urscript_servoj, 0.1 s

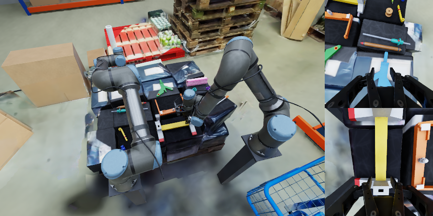R joints -35 -137 -121 -14 90 -36, 389 -80 63, 0 0 -100, 100 1 0, 61. L joints -85 -160 -40 -84 90 174, 805 344 151, -27 -1 -96, -19 98 5, 52. Camera -264 245 1146, 59 -12 -79, -22 -98 -1
servoj([-0.6149, -2.3919, -2.1148, -0.2370, 1.5696, -0.6268]) # right
rq_move(77) # right
servoj([-1.4764, -2.7970, -0.7043, -1.4620, 1.5760, 3.0333]) # left
rq_move(104) # left

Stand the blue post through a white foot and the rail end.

servoj([-1.4756, -2.8204, -0.6613, -1.4802, 1.5839, 3.0539]) # left
rq_move(102) # left
